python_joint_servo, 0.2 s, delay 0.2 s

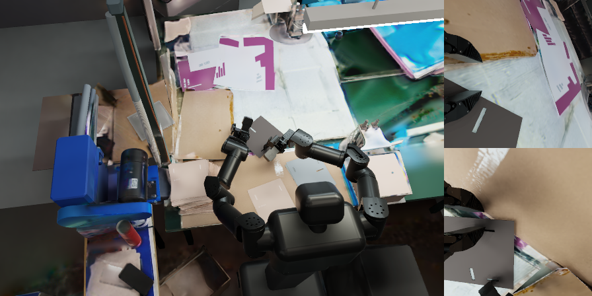R joints -71 -20 84 -79 20 18 64, 560 17 21, 27 22 -94, 71 61 35, 26. L joints -56 23 -53 -68 44 44 15, 721 154 29, 79 -11 -61, -32 -91 -26, 50. Camera -310 390 1715, 47 -6 -88, -13 -99 0
right.servo_j([-1.234, -0.342, 1.459, -1.371, 0.355, 0.310, 1.117])
right.gripper.move(0.026)
left.servo_j([-0.977, 0.407, -0.917, -1.179, 0.771, 0.761, 0.262])
left.gripper.move(0.050)

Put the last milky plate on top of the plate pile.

right.servo_j([-1.238, -0.318, 1.459, -1.336, 0.352, 0.307, 1.119])
left.servo_j([-0.972, 0.405, -0.921, -1.169, 0.774, 0.769, 0.258])
